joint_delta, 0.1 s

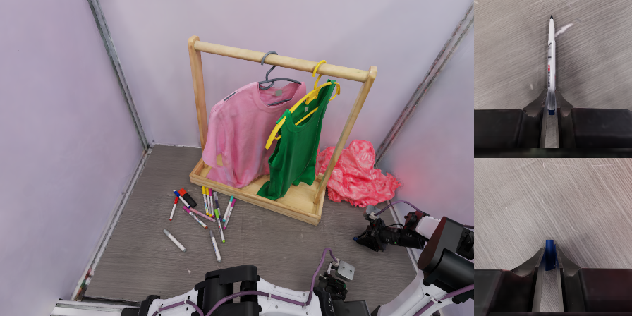R joints -34 108 60 -44 -50 -91, 315 -381 22, 40 65 -64, 84 -54 -2, 13. L joints -87 135 100 -26 -43 -49, 129 -217 20, 69 -32 -65, -42 -91 -1, 9. Camera -104 59 864, 68 4 -73, 7 -100 1

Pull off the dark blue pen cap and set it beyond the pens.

R500497497505503499487 L502498498500501502491
